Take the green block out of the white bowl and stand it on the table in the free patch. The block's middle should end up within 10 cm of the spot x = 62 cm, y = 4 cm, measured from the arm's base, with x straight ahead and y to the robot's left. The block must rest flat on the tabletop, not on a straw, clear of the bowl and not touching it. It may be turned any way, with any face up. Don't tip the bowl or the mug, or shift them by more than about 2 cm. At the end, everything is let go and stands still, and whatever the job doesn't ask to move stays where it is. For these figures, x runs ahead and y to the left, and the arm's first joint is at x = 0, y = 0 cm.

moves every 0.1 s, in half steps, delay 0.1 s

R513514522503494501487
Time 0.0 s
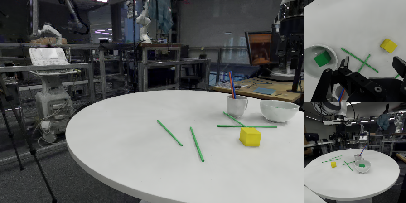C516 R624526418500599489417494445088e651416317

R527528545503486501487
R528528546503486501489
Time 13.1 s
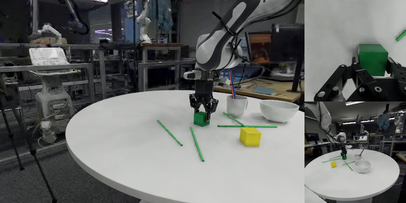C516 R558581445499600500561501421051e613446366

R507504496499500498524
R507502496499500498524
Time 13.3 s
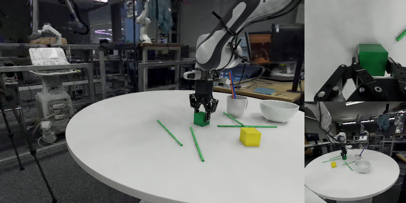C516 R558581445499600500561500421054e612446367

R502498499500500500517
R497460499501500502522
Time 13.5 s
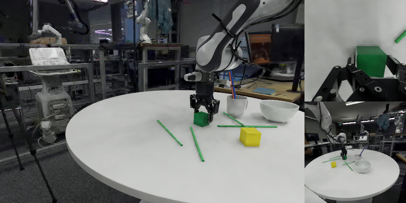C516 R559583444500600499561499421070e612447367

R494428501502500503514
R495392499501500502513
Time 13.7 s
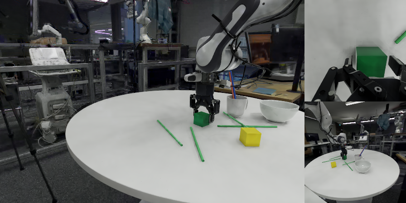C516 R559582445500600499561499421080e612447367

R497368495
R499354491
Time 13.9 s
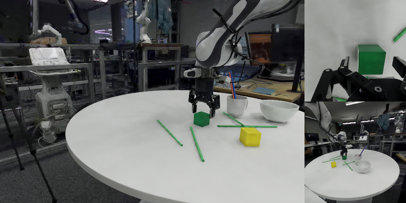C516 R559576445500600499561499421088e613444365

R501354490
R503394486
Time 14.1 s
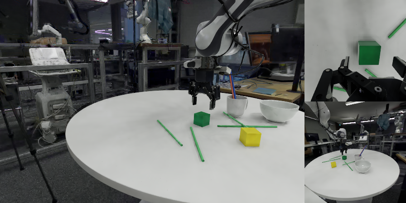C516 R558567446500600499561499421088e615440362

R503434486
R503470486
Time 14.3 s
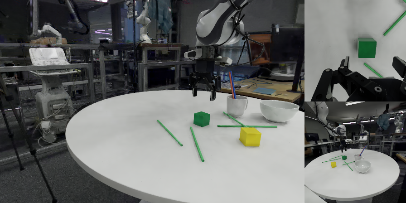C516 R558558446500600500561500421088e617437359

R503490486
R503496486
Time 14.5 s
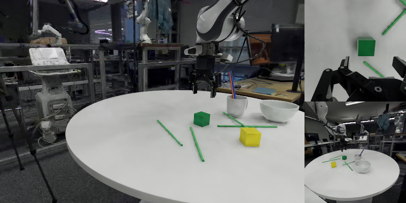C516 R558557446500600500561500421088e618436359

R502494487
R503494489
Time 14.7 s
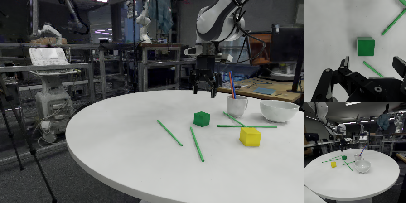C516 R559557446501600499561499421088e618436359

R501492490
R500490493
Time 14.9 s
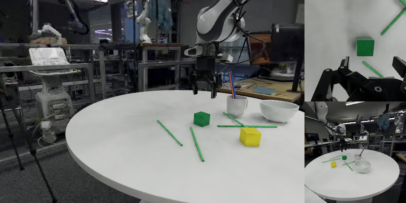C516 R559557445501600499561499421088e618436359

R501490495
R502494499
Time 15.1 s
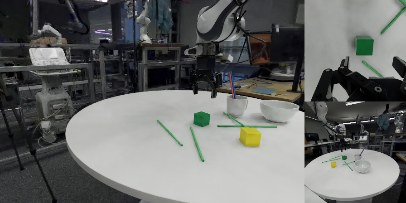C516 R558557444501600499561499421088e618436358

R503498501
hold
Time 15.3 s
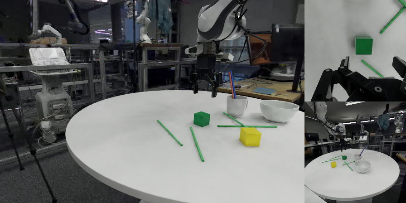C516 R559556444500600499561499421088e618435358

R499504503
R497504502
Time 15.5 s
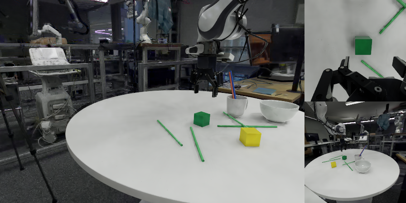C516 R559556444500600499561499421088e619435357

R495502503
R495502503
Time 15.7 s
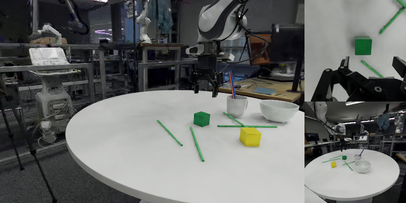C516 R559556444500600499561499421088e619435357

R498502504
hold
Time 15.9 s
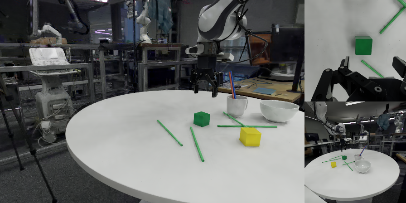C516 R559556444500600499561500421088e619435357

hold
hold
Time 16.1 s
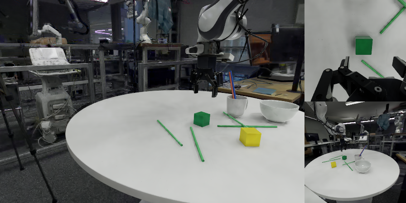C516 R559556444500600499561500421088e619435357

hold
hold
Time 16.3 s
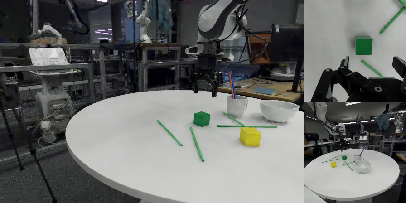C516 R559556444500600499561500421088e619435357

hold
hold
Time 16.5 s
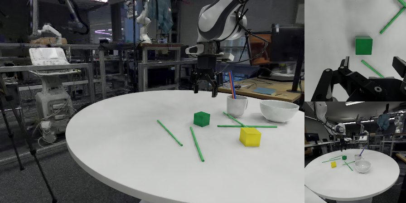C516 R559556444500600499561500421088e619435357

hold
hold
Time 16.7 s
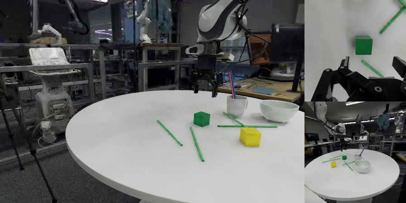C516 R559556444500600499561500421088e619435357

hold
hold
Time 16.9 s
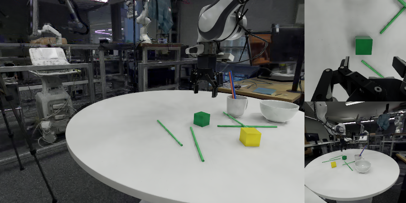C516 R559556444500600499561500421088e619435358

done
